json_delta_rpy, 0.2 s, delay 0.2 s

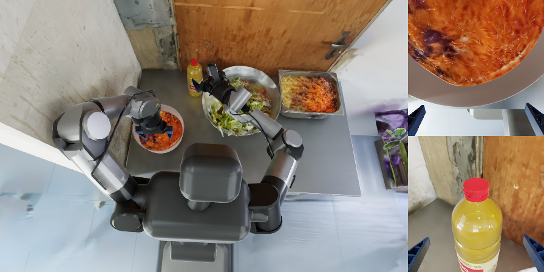R 616 17 244, 73 57 -37, 62 -79 0, 100. L 296 209 191, -11 -2 -99, 5 -100 2, 101. Camera -41 -11 1164, 34 0 -94, 5 -100 1

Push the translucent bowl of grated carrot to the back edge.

{"right": {"grip": 1.00}, "left": {"position": {"x": -15.6, "y": -0.1, "z": -4.6}, "rotation": {"roll": 0.0, "pitch": 1.7, "yaw": 0.3}}}
